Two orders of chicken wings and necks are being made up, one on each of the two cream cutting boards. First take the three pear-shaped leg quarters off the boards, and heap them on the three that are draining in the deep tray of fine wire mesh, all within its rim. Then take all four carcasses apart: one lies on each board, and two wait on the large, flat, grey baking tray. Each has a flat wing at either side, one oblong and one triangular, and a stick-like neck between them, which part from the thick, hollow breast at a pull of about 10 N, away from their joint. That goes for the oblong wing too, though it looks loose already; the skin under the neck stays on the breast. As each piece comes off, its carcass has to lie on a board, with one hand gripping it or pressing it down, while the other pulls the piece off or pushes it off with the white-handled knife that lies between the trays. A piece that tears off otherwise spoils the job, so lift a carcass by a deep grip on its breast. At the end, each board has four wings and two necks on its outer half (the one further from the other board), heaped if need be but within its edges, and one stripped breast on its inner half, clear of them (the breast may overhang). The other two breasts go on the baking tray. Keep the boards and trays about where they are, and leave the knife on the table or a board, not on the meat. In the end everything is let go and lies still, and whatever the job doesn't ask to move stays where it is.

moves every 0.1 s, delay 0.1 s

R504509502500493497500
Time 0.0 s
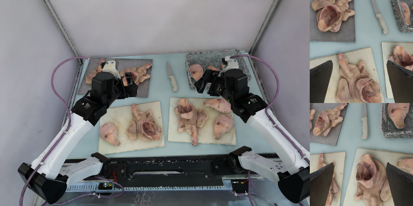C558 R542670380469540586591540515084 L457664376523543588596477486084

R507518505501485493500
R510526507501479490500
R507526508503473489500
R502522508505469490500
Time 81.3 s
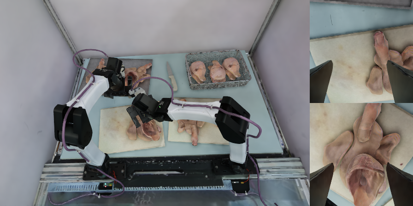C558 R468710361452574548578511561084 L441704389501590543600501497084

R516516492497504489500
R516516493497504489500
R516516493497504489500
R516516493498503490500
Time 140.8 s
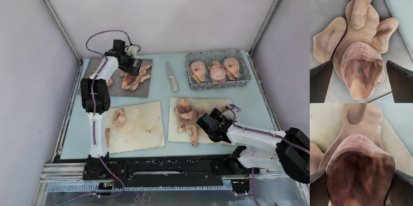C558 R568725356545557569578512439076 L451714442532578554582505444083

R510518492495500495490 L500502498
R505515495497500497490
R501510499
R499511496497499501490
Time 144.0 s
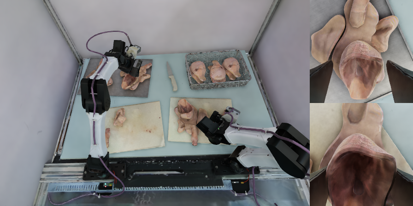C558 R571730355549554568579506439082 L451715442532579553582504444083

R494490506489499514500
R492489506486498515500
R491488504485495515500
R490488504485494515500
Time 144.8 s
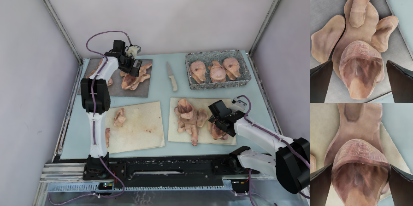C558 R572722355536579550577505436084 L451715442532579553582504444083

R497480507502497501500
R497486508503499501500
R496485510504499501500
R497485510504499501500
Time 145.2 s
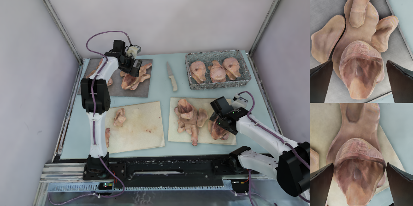C558 R572721354535580549578504438084 L451715442532579553582504444083

R497487510504500501500
R497491508504500501500
R498495506504501501500
R498496506503501501500
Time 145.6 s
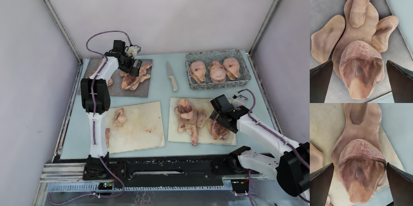C558 R572719355535579550579504439084 L451715442532579553582504444083

R499496505503501501500
R499496505503501501500
R499497505503501501500
R499498504
R499499503
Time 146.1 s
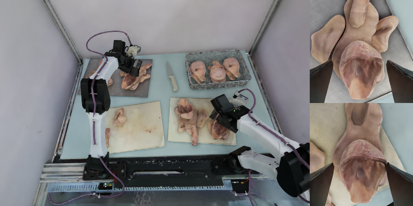C558 R571718355534579551579505439084 L451715442532579553582504444083

R500499503
R500499503
R500500502
R500500502
hold
L501514500
L501528500
L501529500
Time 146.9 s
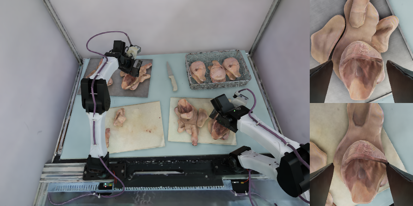C558 R571718356534579552579506438084 L451717441532579553582504444083

L499526499500499501500
L498520501501499501500
L497523498499499501500
L496523496
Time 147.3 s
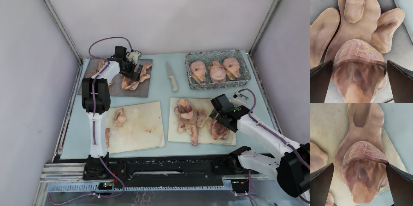C558 R571717356534578552578507438084 L451725440532579553582505443083

L495522494496499501500
L495522492495499501500
R500501499 L495520492495499501500
R500501498 L495521492500499497500
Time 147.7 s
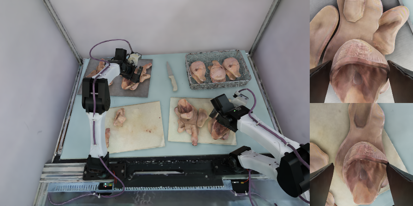C558 R571717357534578553578507438084 L450727440532579553582505443083

R500502498 L496520493504499494500
R500502498 L497516494509499490500
R501502498 L499509497512500489500
R501502498 L500511497512500489500
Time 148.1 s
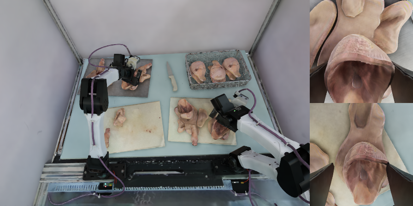C558 R571717357534578553578508438084 L450731439537570560582505443084

R500502498 L500512498512499488500
R501502498 L500512498507499491500
R501502498 L500512498503499495500
R501502498 L500513498
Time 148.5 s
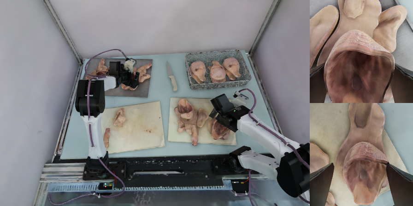C558 R571717357534578553578508438084 L450730439544559568582504443084

R501502498 L500513498
R500502498 L499514497497498500500
R500501498 L499514497497498500500
R501501498 L499514497497498500500
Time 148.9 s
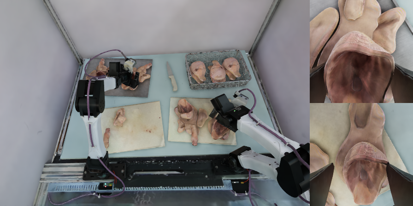C558 R571717357534578553578508438084 L450730439545558569582504443084

R500501498 L499513497497499500500
R500501498 L499513497496499501500
R500501498 L499513496496499501500
R500501498 L499512496496499501500
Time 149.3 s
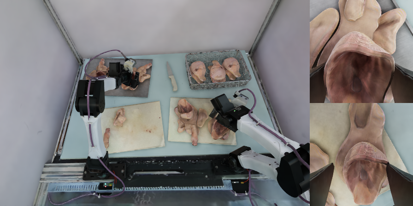C558 R571717357534578553578508438084 L450730440545557569583503444084

R500501498 L498512496496499501500
R500501498 L498512496497499501500
R501501498 L498512496497499501500
R501501498 L499512496497499501500
R500501498 L499512496496500501500
R500501498 L498512496496500502500
R500501498 L498512496496500502500
R501501498 L498512496496500502500
R501501498 L498512496496500502500
R501501498 L498512496496500502500
L498512496496500502500
L498512496496500502500
L498512496496500502500
L498512496496500502500
L498512496496500502471
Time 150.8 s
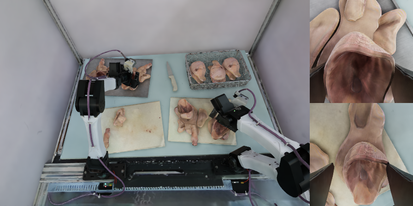C558 R571717357534578553578508438084 L450730440545557569583503444084

L498512496496500502471
L499512496496500502475
L499512496496500502477
L499512496496500502479
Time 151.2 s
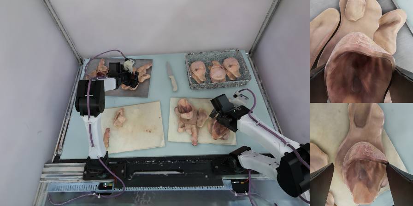C558 R571717357534578552578507438084 L450730440544557569583503444077

L498512496496500502479
L498512496496500502479
L500493504503500500490
L503475511509501499490
L505457520516502498490
L507439528522502496490
L506440528522502497490
L506441527522502497490
L506441527522502497490
L505441527521502497490
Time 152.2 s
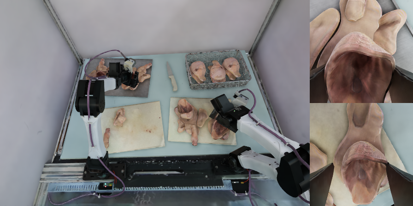C558 R571718356535578552578507438084 L450730440544556570583503445076

L505441527521502497490
L505441526521503497490
L506442526521503497490
L506443526521503497490
L506444525520503497490
L506445525520502497490
L505446524519502497490
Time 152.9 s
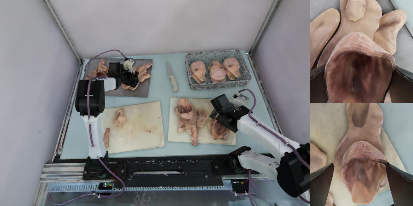C558 R572718356535578552578506438084 L450730440545555570583503444076

L504448523519502498490
L503452522517501498490
L502462519514501499490
L501475515511500500490
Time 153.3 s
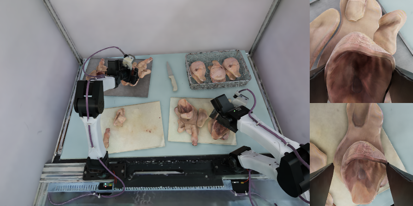C558 R572718356535578552578507438084 L451721443547548574582506443076

L500491509507500500490
L499503504503499501490
L498507502
L499507502
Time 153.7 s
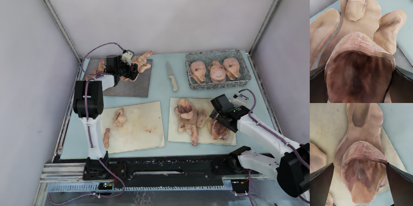C558 R572718356535578552578507438084 L452715446548542577582510443076

L498507502
L498507502
L501507495500497500490
L504507488500494500490
L508507475499490500490
L514501465499487499490
L512486476503488498490
L512472481507486496490
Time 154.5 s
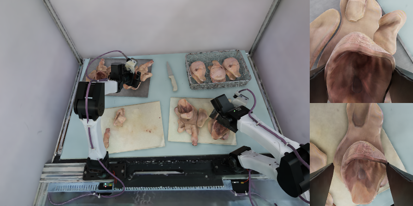C558 R572718356535578552578507438084 L456726433542553573584507447076

L509465487510483496490
L506468480510479496490
L501475486508482497490
L502483482506482497490
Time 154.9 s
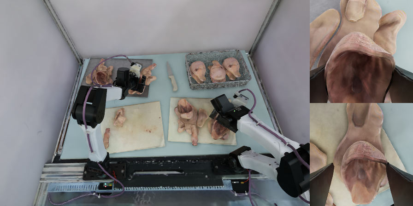C558 R572718356535578552578507438084 L461721424535550579589508455076

L504488479504481497490
L505491470503478497490
L499490480504480497490
L502488480504480496490
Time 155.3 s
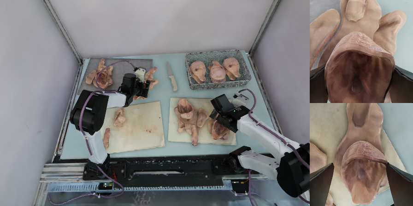C558 R572718356535578552578507438084 L466721416528552581592508463076

L501489479504479496490
L499491471504475497490
L493492479503477498490
L496495477502477498490
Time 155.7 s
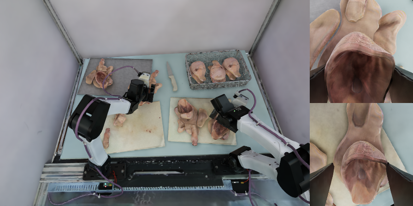C558 R572718356535578552578507438084 L473719405521551583596506472076

L495499474501476499490
L492503466500473501490
L486506472499475502490
L487508469498475502490
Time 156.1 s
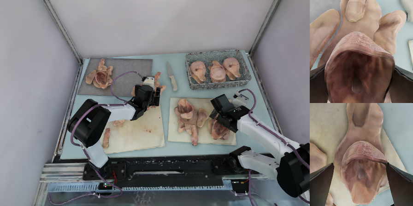C558 R571718356535578552578507438084 L478717397516550585598503480076

L486509468498474503490
L482509464498470505490
L479506473500473506490
L479503471500473506490
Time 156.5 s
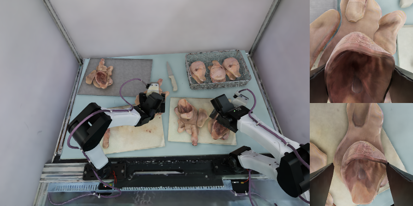C558 R571718356534578552578507438084 L484720384508555583600499491076

L477498471501472506490
L474494468503468507490
L472492477505472509490
L466490474505473510490
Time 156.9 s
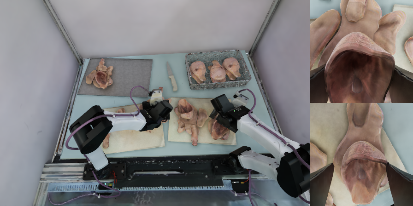C558 R571718356534578552578507438084 L489721372501560580600494503076

L458488472504472513490
L450485467505470516490
L449485475506473518490
L447492475507475519490
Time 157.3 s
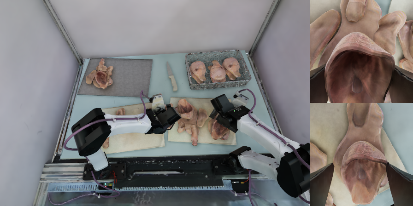C558 R571718356534578552578507438084 L491719361494566575598489518076

L443501475508476521490
L442502485509479524490
L443501495510484526490
L446500505511489528490
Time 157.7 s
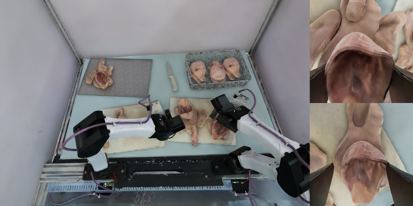C558 R571718356534578552578507438084 L490719352488570570594485531076

L448498512512492528490
L449498512512494529490
L449498512512495530490
L450498512511495530490
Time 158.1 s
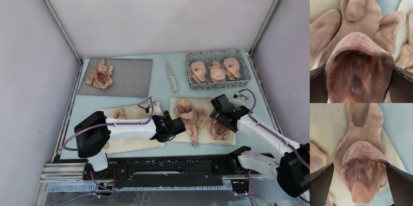C558 R571718356534578552578507438084 L490720352486570569592485535076

L452495512511497528490
L457489511511498525490
L461484510511499522490
L465492508510500520490
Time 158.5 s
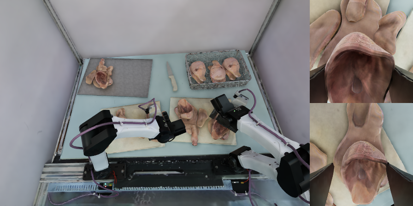C558 R571718356534578552578507438084 L485722353476567571592493538076

L469502506508500518490
L474511505507500516490
L475519503505500515490
L475516502505501514490
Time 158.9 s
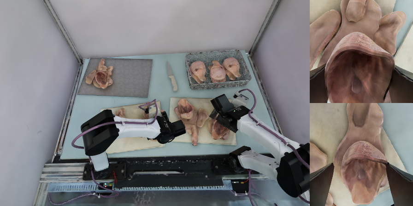C558 R571718356534578552578507438084 L484723354473564572592495538076

L475513502505501513490
L477513500504501512490
L477515499502501512490
L477516497501501512490
